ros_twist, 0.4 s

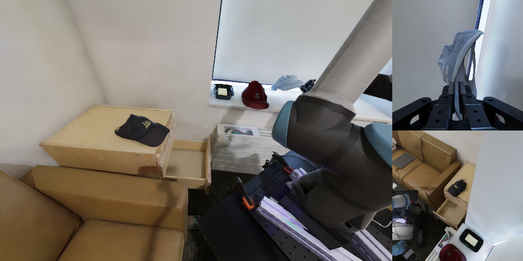R 367 -571 211, 71 -69 -13, -23 -4 -97, 5. Camera 73 411 500, 62 -45 -64, -55 -83 5

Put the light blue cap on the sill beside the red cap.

twist: {linear: {x: 0.005, y: -0.003, z: -0.055}, angular: {x: 0.00, y: 0.00, z: 0.00}}
gripper: {position: 0.000}
